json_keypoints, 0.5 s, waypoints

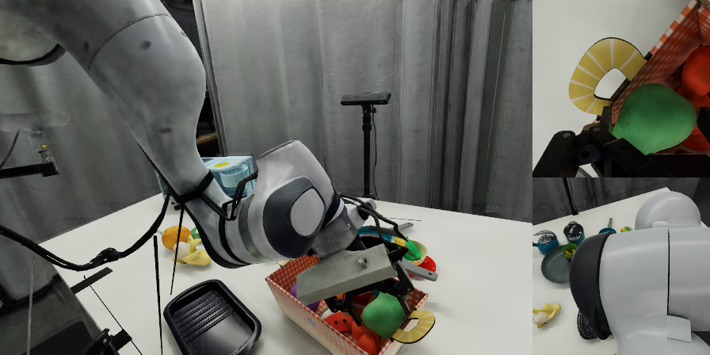R 533 -339 86, 19 -38 -91, -42 80 -42, 81. Camera 175 -469 486, 67 67 -32, 66 -74 -15
{"arm": {"points": [509.9, -293.9, 195.0, 554.2, -379.4, 107.6, 511.6, -298.8, 65.0]}}

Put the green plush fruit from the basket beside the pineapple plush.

{"arm": {"points": [508.0, -288.8, 198.2, 541.5, -353.0, 99.6, 521.1, -314.7, 79.3]}}
